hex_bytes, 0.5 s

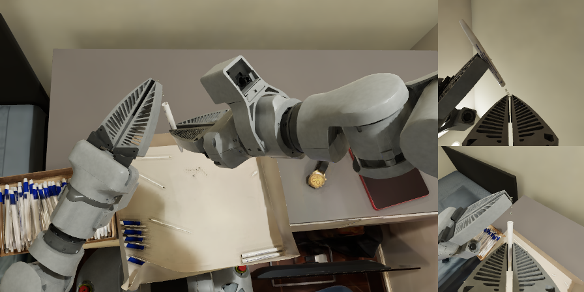R 21 559 244, -52 80 29, 63 14 76, 8. L -26 486 278, 45 -41 80, -80 22 56, 4. Camera 881, 14 92 37, 99 -15 0

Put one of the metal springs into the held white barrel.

800800800800800800F5D87F7DB792800800800FC4
